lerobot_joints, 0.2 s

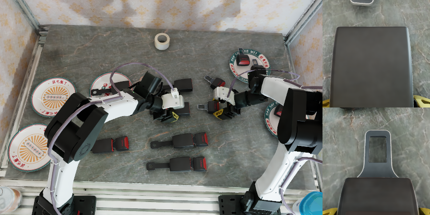R joints -7 120 71 -45 -44 -96, 360 -231 17, 4 70 -71, 100 -6 0, 53. L joints -32 127 76 -3 36 41, 349 -68 14, 4 -75 -66, -100 -5 0, 49. Camera 3 8 839, 40 -2 -92, -1 -100 2
{"right_j1.pos": -7.4, "right_j2.pos": 120.0, "right_j3.pos": 71.4, "right_j4.pos": -45.3, "right_j5.pos": -44.5, "right_j6.pos": -95.9, "right_grip.pos": 56, "left_j1.pos": -32.5, "left_j2.pos": 127.0, "left_j3.pos": 76.0, "left_j4.pos": -3.1, "left_j5.pos": 35.9, "left_j6.pos": 40.5, "left_grip.pos": 52}

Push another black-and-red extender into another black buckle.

{"right_j1.pos": -5.7, "right_j2.pos": 119.8, "right_j3.pos": 75.9, "right_j4.pos": -52.0, "right_j5.pos": -44.1, "right_j6.pos": -100.4, "right_grip.pos": 13, "left_j1.pos": -32.5, "left_j2.pos": 127.0, "left_j3.pos": 76.0, "left_j4.pos": -3.1, "left_j5.pos": 35.9, "left_j6.pos": 40.5, "left_grip.pos": 5}
